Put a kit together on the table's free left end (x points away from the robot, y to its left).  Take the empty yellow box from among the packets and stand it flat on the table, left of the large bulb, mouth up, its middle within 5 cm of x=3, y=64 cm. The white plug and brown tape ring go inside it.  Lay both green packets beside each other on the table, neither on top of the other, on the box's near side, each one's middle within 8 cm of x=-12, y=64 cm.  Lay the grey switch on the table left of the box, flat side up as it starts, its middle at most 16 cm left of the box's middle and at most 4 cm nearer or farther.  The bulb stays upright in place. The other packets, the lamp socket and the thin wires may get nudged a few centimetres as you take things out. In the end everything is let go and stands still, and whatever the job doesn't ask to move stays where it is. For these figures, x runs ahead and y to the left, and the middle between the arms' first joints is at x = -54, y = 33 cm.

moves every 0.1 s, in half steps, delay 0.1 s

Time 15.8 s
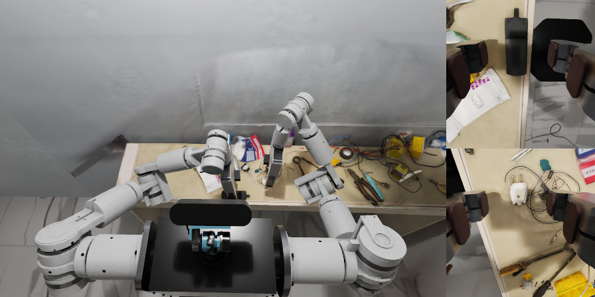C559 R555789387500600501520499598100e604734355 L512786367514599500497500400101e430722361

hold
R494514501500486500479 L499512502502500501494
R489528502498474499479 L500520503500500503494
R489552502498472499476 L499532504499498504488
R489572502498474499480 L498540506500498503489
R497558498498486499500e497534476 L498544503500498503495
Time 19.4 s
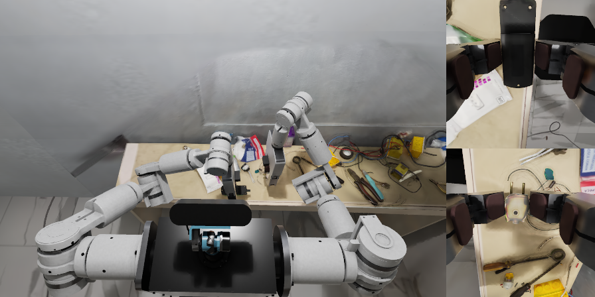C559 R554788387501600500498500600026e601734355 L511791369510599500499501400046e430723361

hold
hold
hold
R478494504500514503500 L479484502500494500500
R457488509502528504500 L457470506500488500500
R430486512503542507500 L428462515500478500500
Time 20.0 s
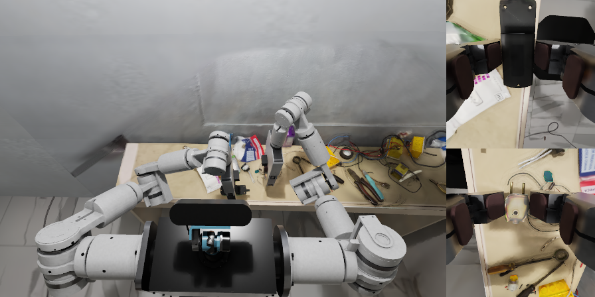C559 R550787387499600501509499600026e596734355 L507787369511599501503500400046e426723362

R410486517503554510500 L402458524500468500500
R400490517503556510500 L391474536500462500500e422508523
R398494516503556510500e450486501 L388490543500458500500e412510521
R399498514503558510500e460484501 L382498549498456503500
R404500518504558508500 L386500547495456504500
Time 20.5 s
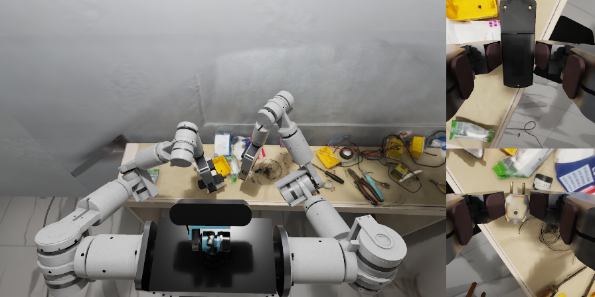C559 R524785393492599507562500579026e581732355 L478781379509600504540500408046e409726366

R404500515503554510500 L387502545494456505500
R408500513503552510500 L386502547492456504500
R431500507503538507500e476478503 L386502549495456504500e422502503
R454498502502524504500e501474513 L387506552498456503500e421502500
R485500507503512500500 L390510555499456502500
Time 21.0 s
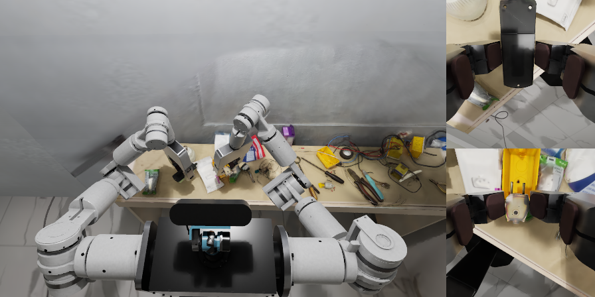C559 R503785396489598514589503546026e571729354 L447782392504600501574497433046e390729366

L392512558502456501500
Re520484514 L393516561504458501500
Re523480516 L394520562507458500500
R507500505 L395522565508460499500
L398524565508460499500
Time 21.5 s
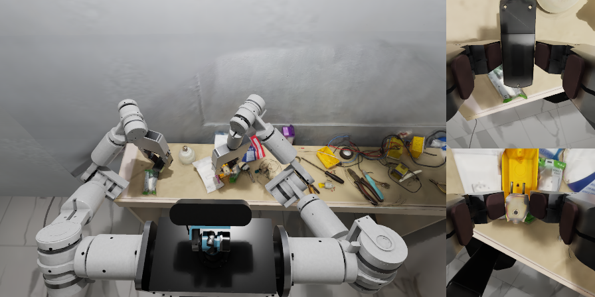C559 R503785397490598515589502545026e573726356 L419786409504600508594499467046e372731362

L400524561506460502500
L407524559502464501500
Re513488509 L432516545500474500500
Re513488509 L453510528502482501500
R503500502 L478504514502490501500
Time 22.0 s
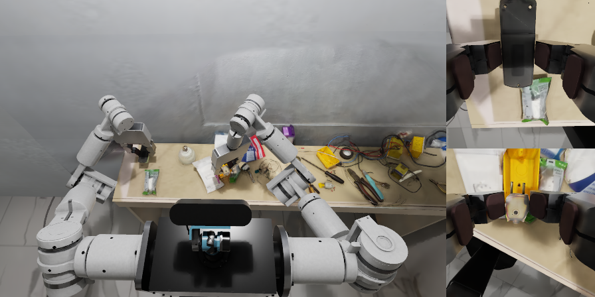C559 R502785396489598515589503546026e574725357 L399791423500599512600500495046e361732358

L493500503
hold
hold
hold
hold
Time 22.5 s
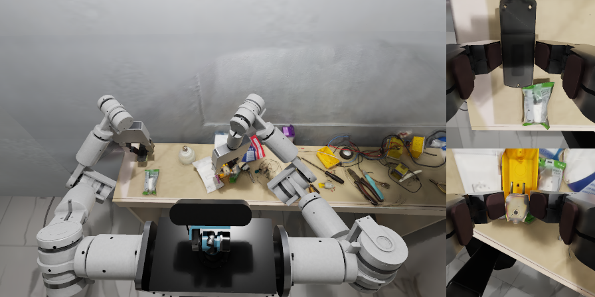C559 R502785396489598515589503546026e575724357 L398791423500599512600501497046e360732358

hold
R491508516 L492520504
R482516532500500503500 L485540507
R478530541502502504500 L482546504
R476542544503502502500 L482546504498500499500
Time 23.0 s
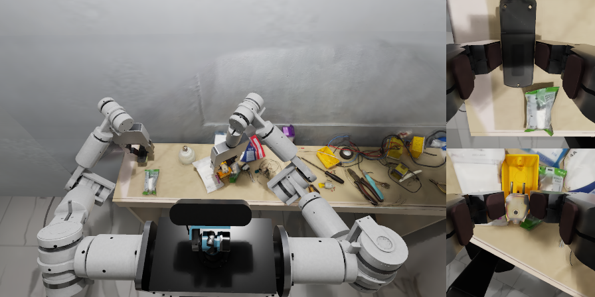C559 R499788403487598516589504545026e574724357 L395797424500599512600500497046e359734356

R485540524 L490536503
R497534505 L497528500
R498518499 L501514498
R498504499e510498503
Re509496504
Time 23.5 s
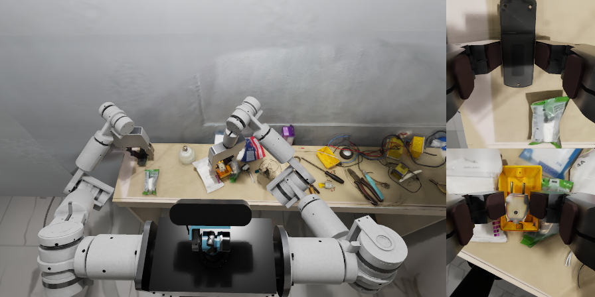C559 R497795406487598516589504545026e574726356 L394803425501599511600500497046e357737353

hold
hold
hold
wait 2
R500500500500500500529 L500500500500500500531
R500498500500500500529 L500498500500500500531
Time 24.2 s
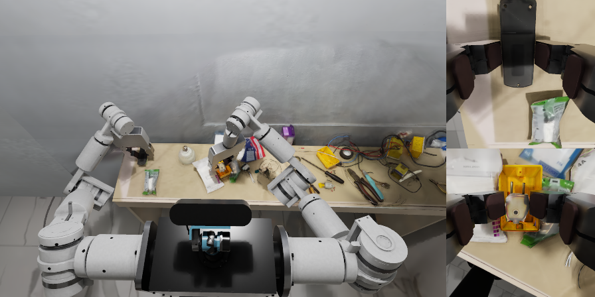C559 R497795406487598517589504545046e575725356 L394803425501599511600500497066e357737353

R500498500500500500506 L500498500500500500507
hold
R515476496 L500474500
R532454493 L500450500
R569454500498492499509 L520432485497498500507
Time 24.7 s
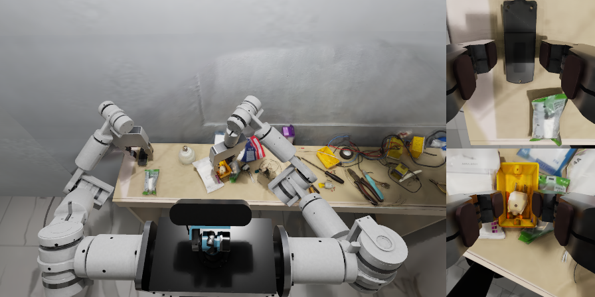C559 R500791405488598516589503545053e579724358 L393798424500599511600500497072e359735355

R603462504496484495510 L540424467494496501508
R624480512497482490513 L559434458494496498510
R629494515495478489511 L566450449493496500509
R630500517494478491513 L571458448493496500509
R630502517494478491509 L575464450494494498507
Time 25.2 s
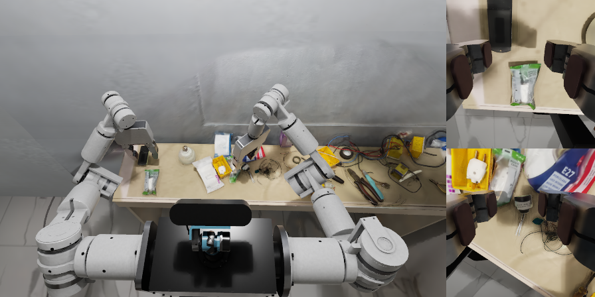C559 R532786407493599510578500562080e595722361 L408783412499600504600500503093e371730362

R630504517495478489510 L575472453496494499506e577502516
R630504517496480492507e565510492 L577476457496494499500e578502511
R630506517496480495506e566516486 L579482458497494500500
R626508516498480496500 L578488460498494499500
R629508518500480497500 L580494463498494499500
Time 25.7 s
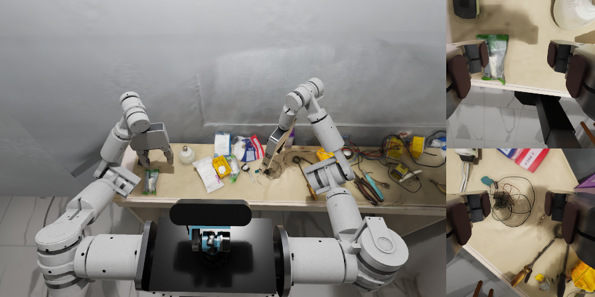C559 R567787411498600505562497578095e615723359 L428777400500600500599500510099e389730365

R631510519500480497500 L579498465500492500500e544494504
R627510519500482497506e565504477 L577498464500494500500e534490504
R622508518500482497506e555504478 L573498466500494500500
R588508511498486499500 L561498472
R560504506498492499500 L547500479500496500500e510484507
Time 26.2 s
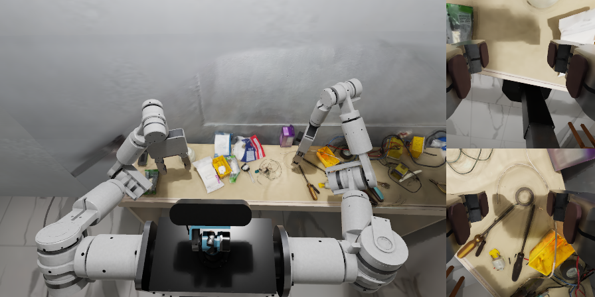C559 R598789416500600504547496588100e631723354 L448777391500600500599500517099e401729366

R529502504 L524500490e492482511
R507502500
hold
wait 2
R484514508497500500474
R470528515496500499474
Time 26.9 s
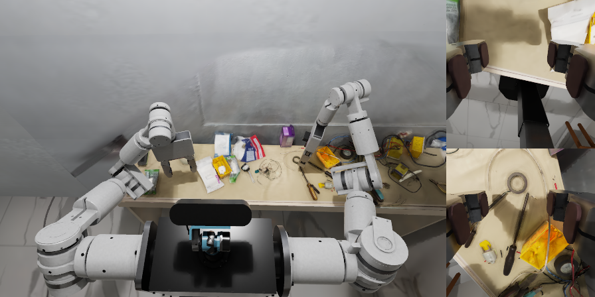C559 R600791417499600503545497589077e633723353 L452777389500600500598500518099e402728366

R469548512496500499480
R474564509496500499484
R488552504
R496534499e484528491
R500524497e486526492
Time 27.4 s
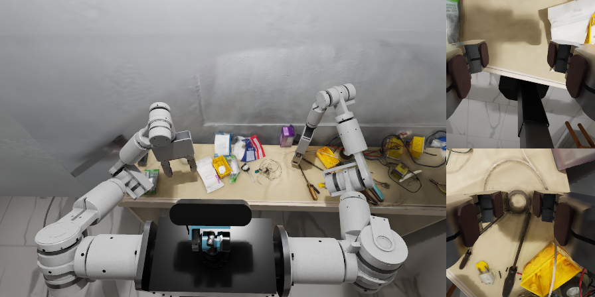C559 R596803420501600501545498589057e628726354 L452777389500600500598500518099e402728366

R497518498
R500512500500500500486
R498506499500500500486
R498506499500500500491
R500506500500500500492
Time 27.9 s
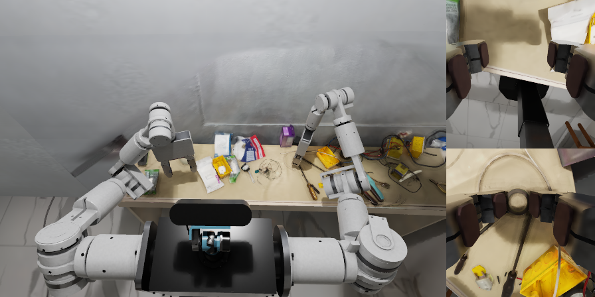C559 R595806419501600501545499589035e626729353 L452777389500600500598500518099e402728366

R500504500500500500505
hold
hold
R500500500500500500506
hold
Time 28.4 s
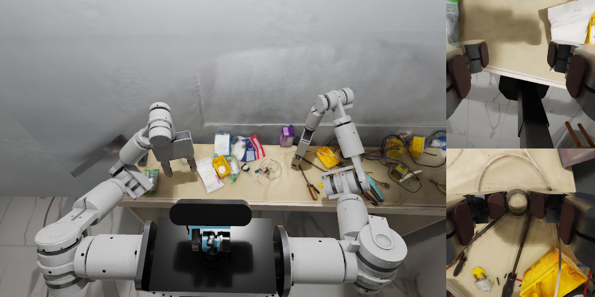C559 R595807419500600501545499589031e626729353 L452777389500600500598500518099e402728366

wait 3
R500498500
R500498500
R500484500
R500470500
R499452502e491484513
R500440500e488478516
R496450502
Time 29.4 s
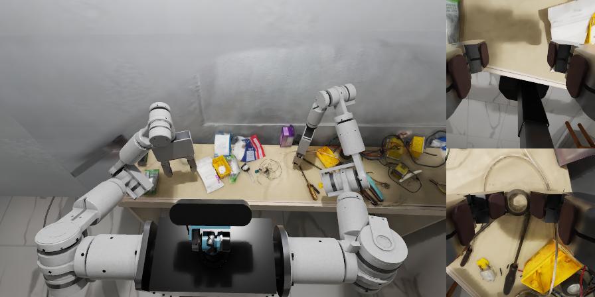C559 R596798418501600500545500589031e625727354 L452777389500600500598500518099e402728366

R498464503
R499482502
R500494503
R500500500
hold
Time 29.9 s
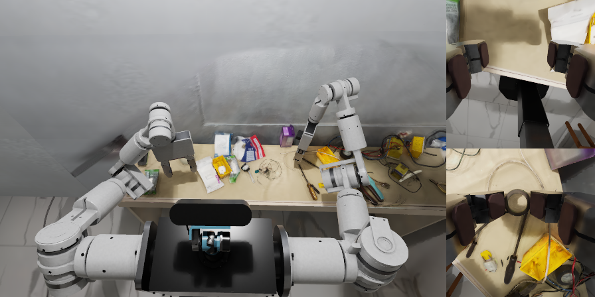C559 R596793419501600501545499589031e623724357 L452777389500600500598500518099e402728366

hold
R475488494500504503500
R449476486502510504500
R413468477502516504500
R389464473504520505500
R376474471504520505500
R372486470504522505500
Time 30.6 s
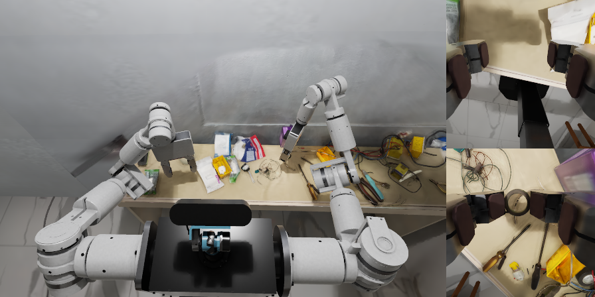C559 R572785413497600504560499580031e612725358 L452777389500600500598500518099e402728366

R368494468505522506500
R369498466504522508500
R369500463503522507500
R371500465504522505500
R368500465504522505500
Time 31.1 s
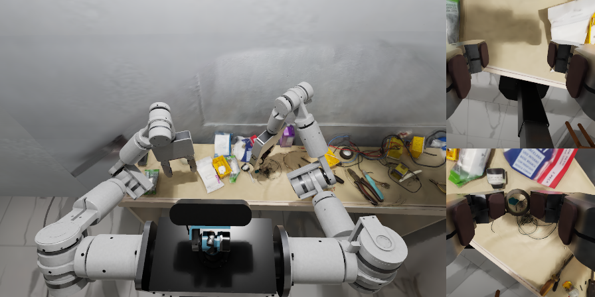C559 R537785405492599509578501563031e592729358 L452777389500600500598500518099e402728366

R368500465503522507500e437490495
R375498465503520507500e448482497
R387500469505520503500
R411500476503516502500
R439500482500508503500e477480501
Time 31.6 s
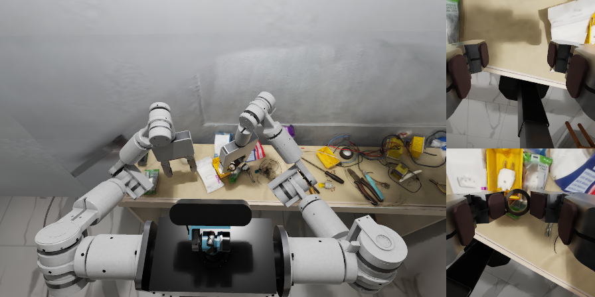C559 R506785397490598514589503546031e575728356 L452777389500600500598500518099e402728366

R470500491e501484508
hold
hold
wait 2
R493508517502500501500
R486516534503500502500
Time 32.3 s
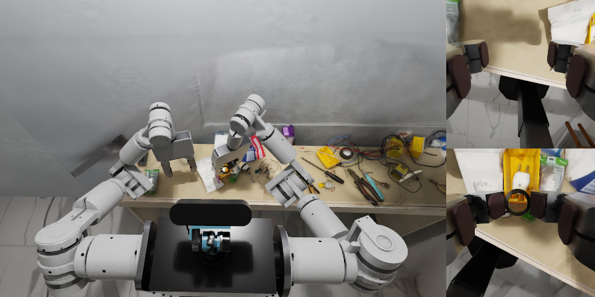C559 R501786397488598514589504545031e573726356 L452777389500600500598500518099e402728366

R481530541504500501500
R480542545504500501500e509496504
R490540525e517498504
R504536508
R500518503
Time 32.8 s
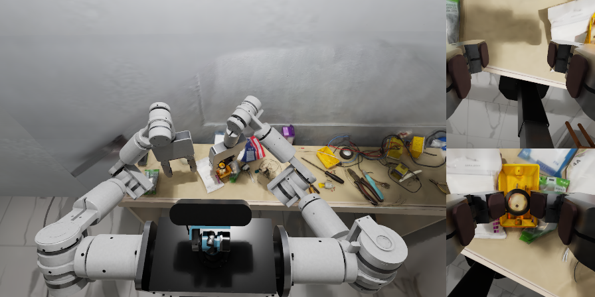C559 R498794405487598517589504545031e575726356 L452777389500600500598500518099e402728366

R501504498
hold
hold
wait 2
R500500500500500500527
R500500500500500500527 L503500500
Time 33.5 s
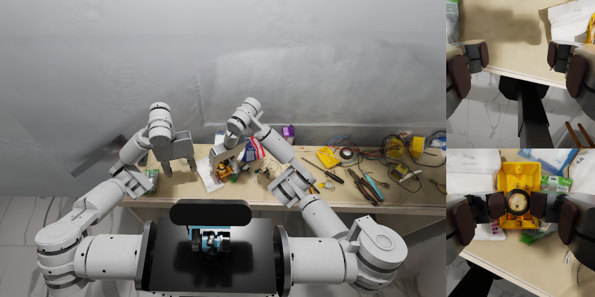C559 R498795405488598517589504545049e575726356 L452777389500600500598500518099e402728366

R498498499500500500506 Le480484511
Le474480513
R508474496 L498500503
R517450490 L503500500
R552446475498496499507 L510500500
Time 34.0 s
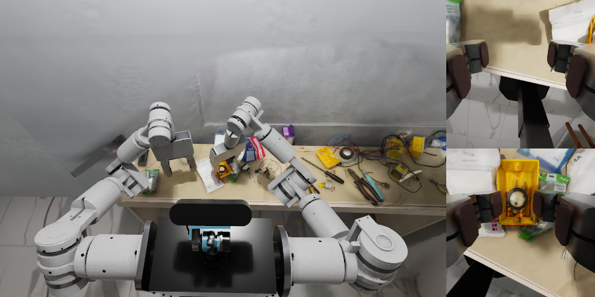C559 R500790404488598517589503545055e578726357 L451777390500600500598500519099e400725368

R588452462496490495507 L512502501e486480510
R607470460495488494510e567502513 L535502505500494500500e502474511
R613484458493486493509 L552504513500490500500
R617488456493486493511 L581506518500488500500
R617488456493488493509 L601506520500484500500
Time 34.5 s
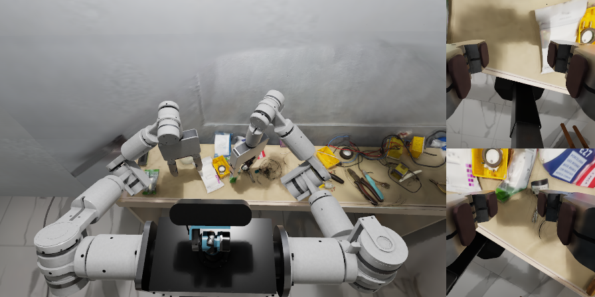C559 R528782391493599510583501556077e592726359 L463778392500600500597500525099e406720369

R619490457493486493512 L607506522500482497500
R617490456493486493509 L607506522500482497500e562450502
R612490457493488493510e548522488 L605506521500484500500e564444499
R608490459495488494508e543522484 L601506523500484500500
R576492468495492497506 L579504517500486500500
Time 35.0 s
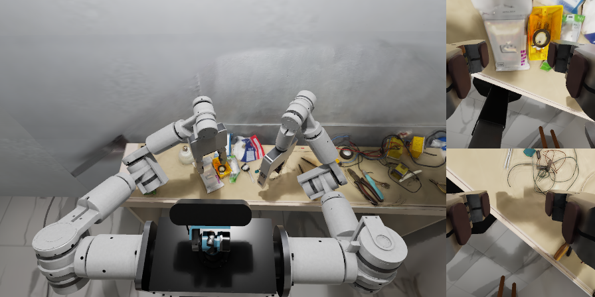C559 R559779379499600502575499566098e607729357 L492780398501600500592499540099e423710368

R551494480497494498500 L557502513500490500500
R524498490 L530502509501494498500
R506500499 L501498508
L498500503
hold
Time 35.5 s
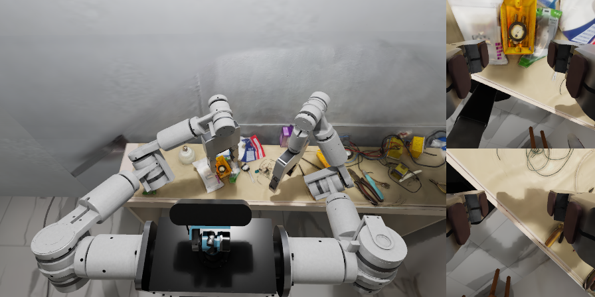C559 R566779376500600500573499568101e612731356 L500780399502600501590498544099e429703367

L499502504
L500502503
hold
hold
hold
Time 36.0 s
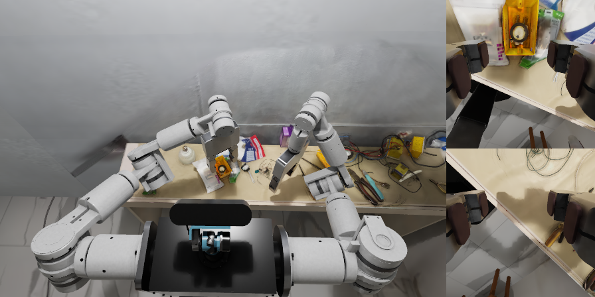C559 R566779376500600500573499568101e612731356 L500780400502600501590498544099e429704367

hold
L503524495510498507493
L507548490521496515493
L504564491516498512500
L499570494510500507500
L499552494
L501534496
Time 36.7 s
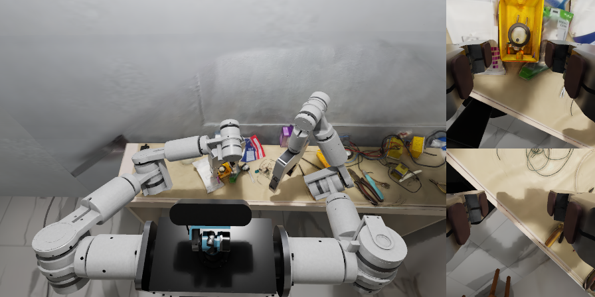C559 R566779376500600500573499568101e612731356 L500795398493599513588500547091e431709365

L501524498499500502496
L500520497
L501512498500500500489
L501506498500500500489
L500502500500500500496
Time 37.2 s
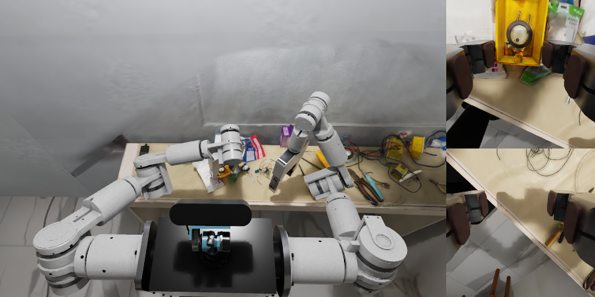C559 R566779376500600500573499568101e612731356 L500799398493599513588500547072e431713364

L500502500500500500490
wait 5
L500498500
hold
L500476500
L500454500
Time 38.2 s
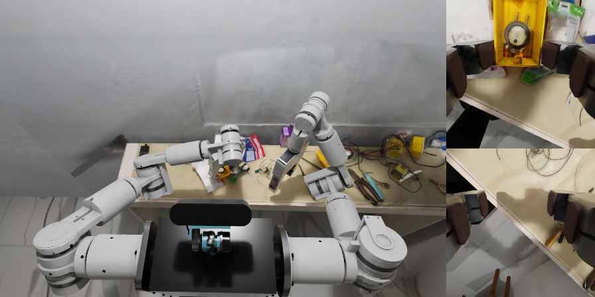C559 R566779376500600500573499568101e612731356 L500798398494599512588500547063e431710365

L500428503
L500410503
L502426504
L501448506
L500474503
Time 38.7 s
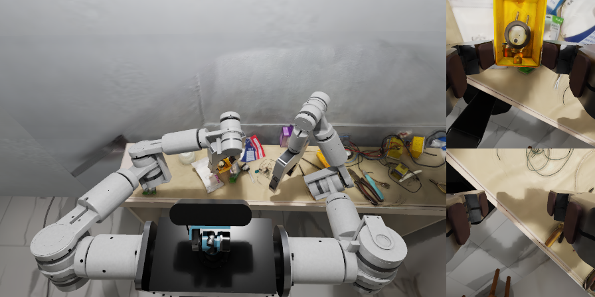C559 R566779376500600500573499568101e612731356 L500780398494599512589500547063e431697368

L499492504
L500498500
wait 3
L474496491500504500500
L452490485500510500500
L422486479500518500500
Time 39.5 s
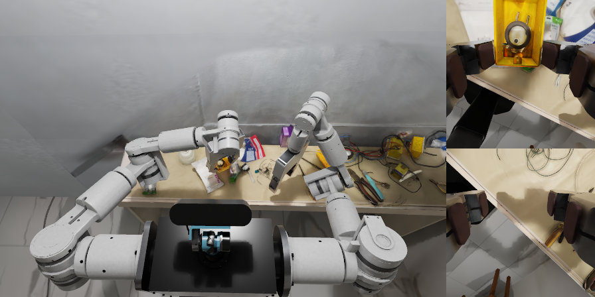C559 R566779376500600500573499568101e612731356 L496777397494599513590500543063e425698369

L396482473500522500500e426574514
L385484479500522500500e427588502
L386492478498522499500
L381496492496522502500
L378500502495522504500e426548494
